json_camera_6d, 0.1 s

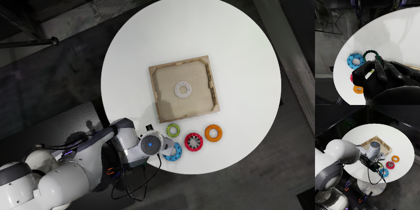R -15 154 1300, 2 4 100, -39 -92 4, 12. Camera 1387, 0 -7 -100
{"arm": {"position": [-0.015, 0.154, 1.300], "rotation": [-0.921, 0.390, 0.000, -0.390, -0.920, 0.041], "gripper": 0.012}}

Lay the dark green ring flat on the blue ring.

{"arm": {"position": [0.032, 0.182, 1.306], "rotation": [-0.904, 0.427, -0.018, -0.427, -0.902, 0.063], "gripper": 0.000}}
